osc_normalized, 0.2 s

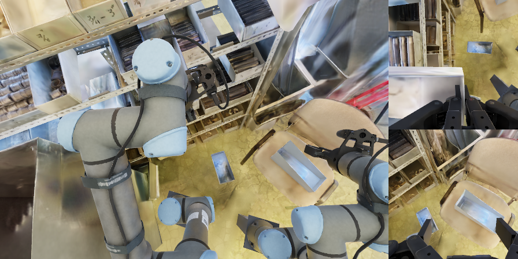R 377 -289 1094, 49 1 -87, 1 -100 0, 88. L 364 195 1244, 25 0 -97, -79 -58 -20, 4. Camera 112 54 1760, 33 19 -93, 27 -96 -10

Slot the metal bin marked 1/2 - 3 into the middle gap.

[0.000, 0.000, 0.000, 0.000, 0.000, 0.000, -1.00, 0.209, 0.152, -0.004, 0.000, 0.000, 0.000, 0.99]
